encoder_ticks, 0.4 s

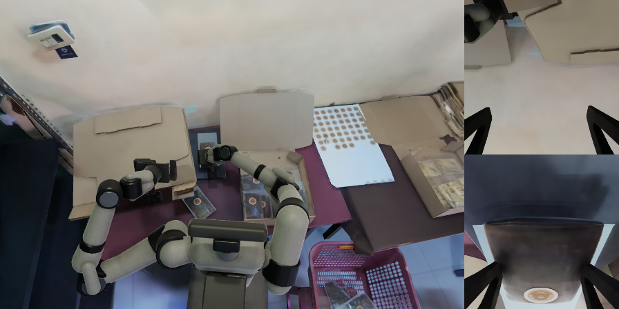R joints -41 2 -59 -73 -90 -33 -52, 508 134 77, 44 20 -88, -21 97 11, 70. L joints 52 72 127 -141 6 -66 -67, 281 252 415, 79 -3 -61, 0 100 -4, 89. Camera -181 -17 1263, 51 3 -86, 7 -100 1
1579,2074,1375,1215,1029,1674,1461,70,2634,2863,3494,446,2122,1293,1281,89

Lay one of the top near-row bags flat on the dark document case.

1583,2002,1386,1305,967,1678,1510,66,2634,2863,3494,446,2122,1293,1281,90
